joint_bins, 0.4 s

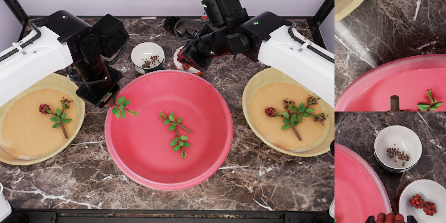R joints 39 121 110 -40 -13 -25, 428 -36 175, 36 56 -75, 89 -44 10, 32. L joints -37 114 106 -81 3 -94, 299 162 137, -4 -6 -100, 84 -54 0, 6. Camera -2 2 706, 44 1 -90, 1 -100 -1

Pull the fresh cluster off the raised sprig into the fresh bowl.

108 179 188 102 125 120 83 84 160 147 157 103 166 0
